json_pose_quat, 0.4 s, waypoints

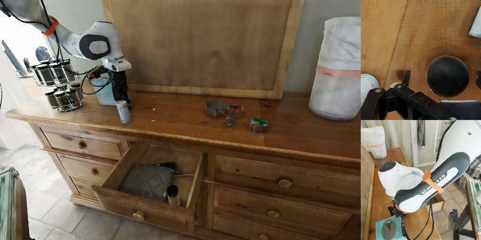R 559 275 33, -1 -1 -100, 61 79 -2, 87. Camera 302 -512 402, 51 68 -53, 77 -63 -7
{"arm": {"position": [0.559, 0.275, 0.033], "rotation": [0.004, -0.323, -0.946, 0.009], "gripper": 0.087}}

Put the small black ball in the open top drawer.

{"arm": {"position": [0.564, 0.278, 0.026], "rotation": [0.000, -0.318, -0.948, 0.001]}}
